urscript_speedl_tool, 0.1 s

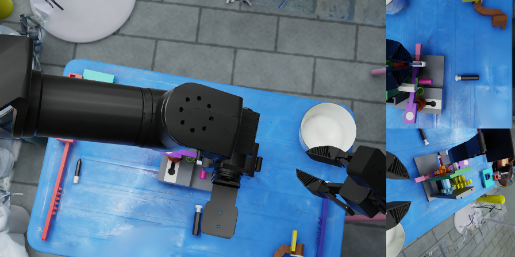R 202 907 124, -60 71 37, 52 0 86, 32. L 59 927 125, 2 100 1, -98 1 20, 4. Camera 1089, 0 98 21, 100 0 0

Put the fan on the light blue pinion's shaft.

speedl(in_tool([0.000, 0.000, 0.000, 0.00, 0.00, 0.00]), a=5) # right
rq_move(169) # right
speedl(in_tool([-0.001, -0.002, 0.023, 0.00, 0.00, 0.00]), a=5) # left
rq_move(255) # left
